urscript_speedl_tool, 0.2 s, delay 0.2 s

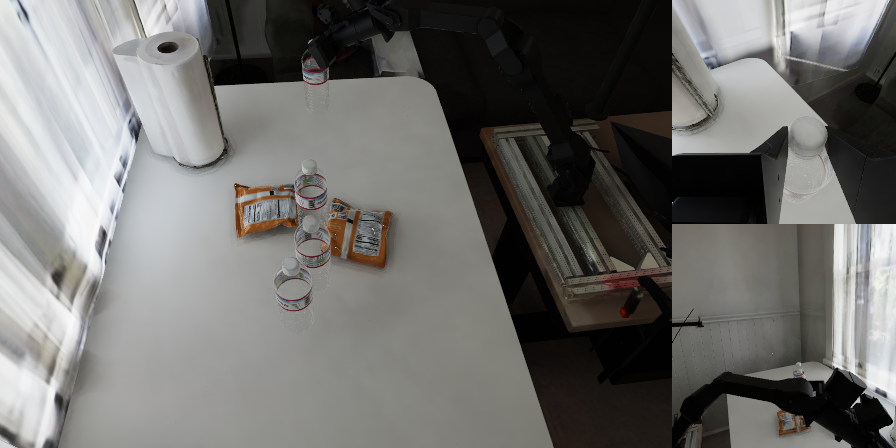R -50 649 1051, -74 55 39, 46 0 89, 24. Camera 848, 0 78 62, 100 0 0

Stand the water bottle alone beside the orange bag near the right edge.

speedl(in_tool([-0.038, -0.009, 0.021, 0.00, 0.00, 0.00]), a=5)
rq_move(229)
